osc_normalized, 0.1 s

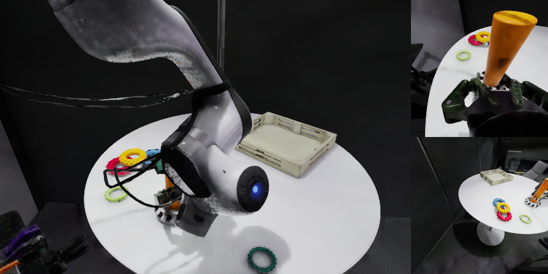R 501 -30 71, 13 81 -57, 99 -17 -1, 60. Camera 187 -481 528, 61 63 -48, 72 -69 -1

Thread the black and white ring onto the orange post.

[-0.003, 0.000, -0.016, 0.000, 0.000, 0.000, 0.55]
